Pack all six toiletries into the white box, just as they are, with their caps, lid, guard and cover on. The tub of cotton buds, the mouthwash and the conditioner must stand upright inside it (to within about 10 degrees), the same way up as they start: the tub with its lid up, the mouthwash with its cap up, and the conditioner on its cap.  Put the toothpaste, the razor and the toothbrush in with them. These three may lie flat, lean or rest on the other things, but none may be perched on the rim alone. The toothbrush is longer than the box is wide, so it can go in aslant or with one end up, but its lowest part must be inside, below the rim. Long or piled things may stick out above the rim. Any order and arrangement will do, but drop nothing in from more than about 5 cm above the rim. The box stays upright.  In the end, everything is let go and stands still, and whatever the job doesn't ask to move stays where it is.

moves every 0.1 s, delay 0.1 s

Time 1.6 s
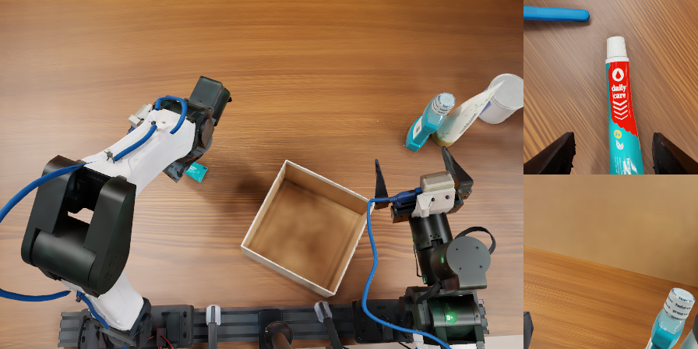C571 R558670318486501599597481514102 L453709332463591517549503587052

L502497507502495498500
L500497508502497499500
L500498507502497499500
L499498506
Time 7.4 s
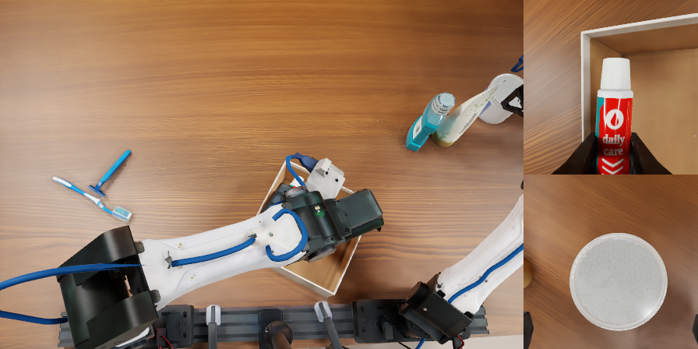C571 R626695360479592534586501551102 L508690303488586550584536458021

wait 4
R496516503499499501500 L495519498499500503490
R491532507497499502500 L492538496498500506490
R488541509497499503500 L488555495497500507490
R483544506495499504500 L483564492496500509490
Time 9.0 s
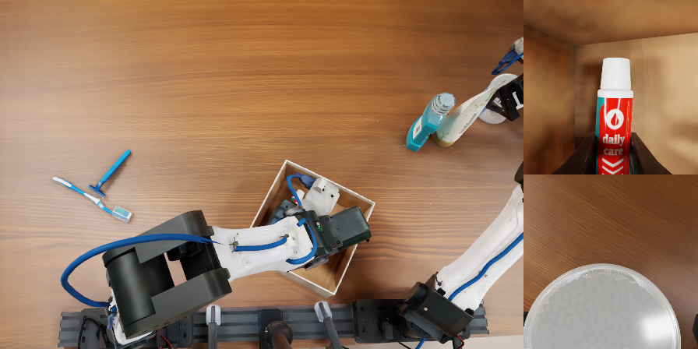C571 R625707366480591535586499551102 L512715305491585551585534459021

R495507497 L490509496499500503490
R495507497 L490509496499500503490
R495506497 L490509496499500503490
R497503498 L491508497499500503490
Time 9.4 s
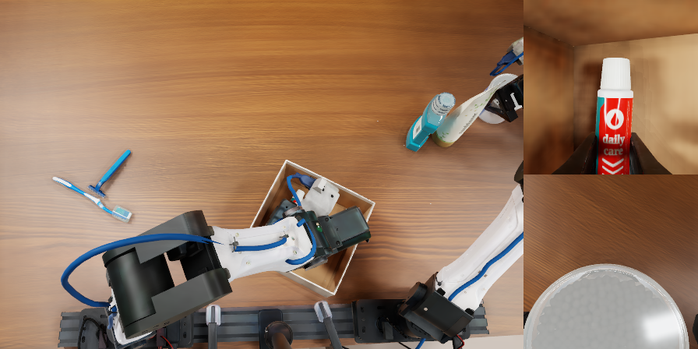C571 R624709366479592534586500551102 L510716304490586551584534459021

L494505498
L497503499
L498501500
hold
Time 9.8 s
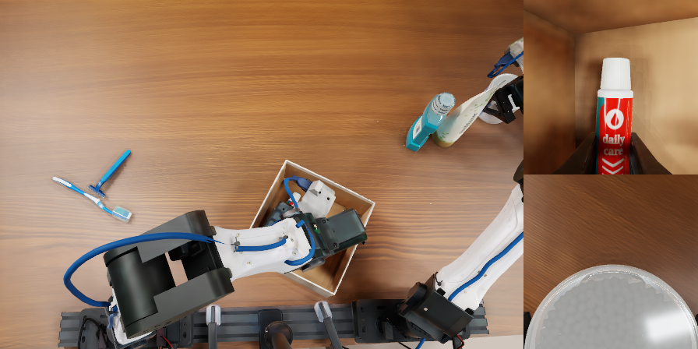C571 R624709366479592534586501551102 L509718304489586550584536458021

R500498501
R500498501
hold
R500498501
R500498501
R500498501
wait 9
R500498500501500500460 L500500500500500500514
R500498500501500500460 L500500500500500500512
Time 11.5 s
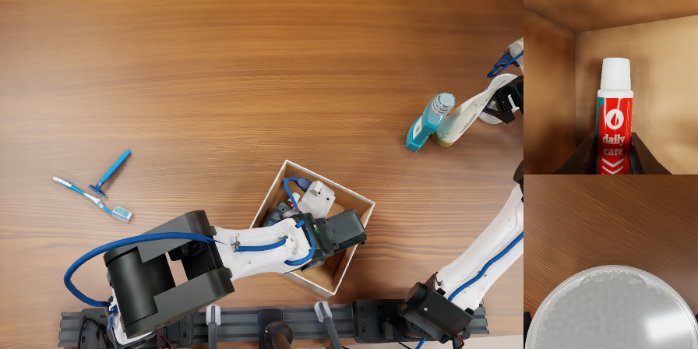C571 R624709366479592534586501551082 L509718303488586550584536458022

R503484489501504500460 L511477501500500495510
R505470478500508500460 L523454502501501491500
R505464453500512501460 L529428501500501488500
R509461435502516500460 L536409500499501484500
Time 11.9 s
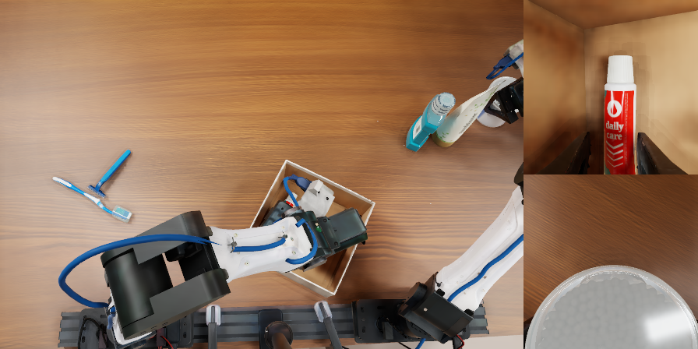C571 R622706360479592532588504548081 L509710304487586550583537458032

R511464424503517498490 L524407494497501485500
R509469424503517498490 L510413489494500487500
R495472427502516499490 L476432481492499491500
R485474431502516499490 L450446475491498492500
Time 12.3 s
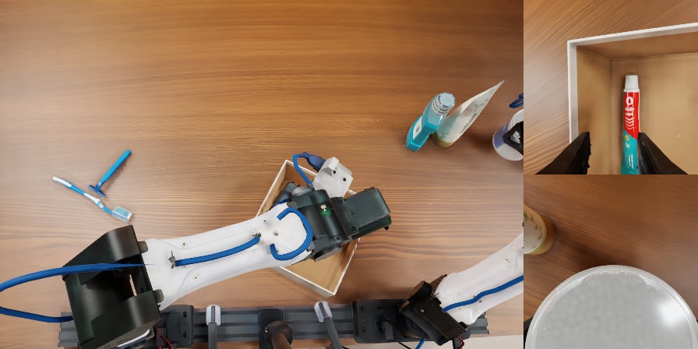C571 R624696334487592537595502530081 L510684301492588547584531456032

R462473445503513498490 L429465477490497493500
R445472458503512498490 L416482482490496494500
R433475473503512499490 L415504496489497495500
R427478483503512501490 L419517506489498496500
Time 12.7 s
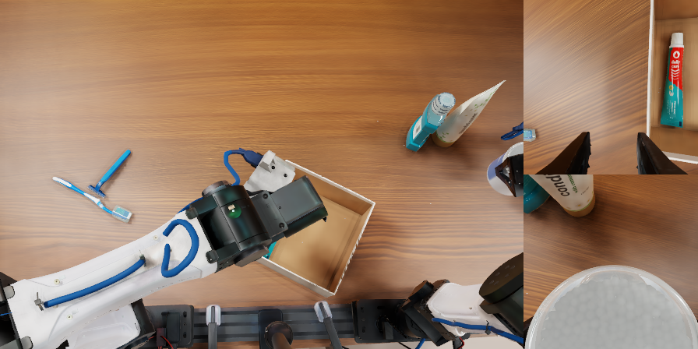C571 R607686318495591541598497519081 L482675298493591540589524461032

R425484486501514503490 L427528514488502496500
R426486487499517504490 L435533517487507496500
R428482489500519504490 L441536518486512495500
R431479490500522504490 L446536519485515493500
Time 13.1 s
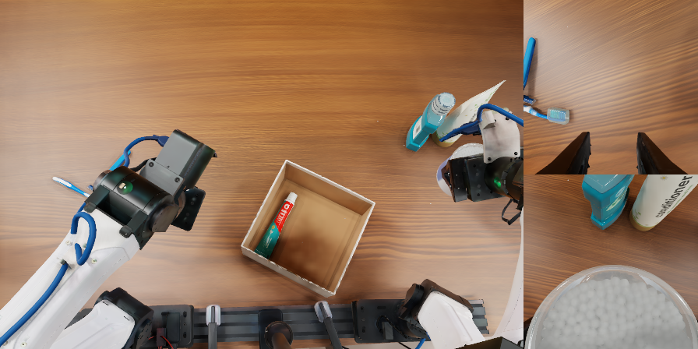C571 R578678315495590544599497516081 L454686306491595530594518471032

R434483489498525504490 L449530524489518491505
R437487489495528503490 L451525530493519489505
R441482493498533501490 L452522533496520488500
R442478497501536499490 L452520537498520488500
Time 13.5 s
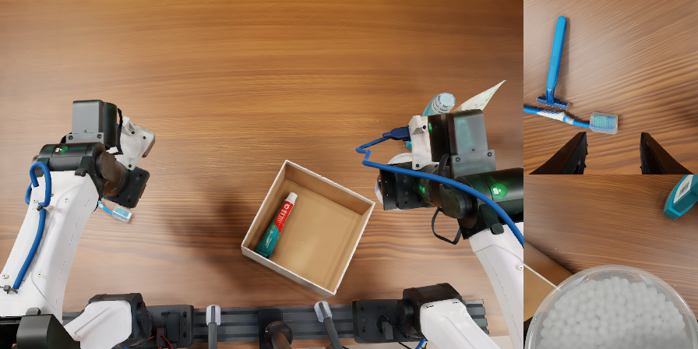C571 R550675308496593536600501508081 L431698314497599516593508464036

R445482497504539499490 L458515539502518490500
R447487497507540499490 L464513536504516491500
R463506495508538498490 L483509526506515493505
R476522494508536497490 L497506519507513494505
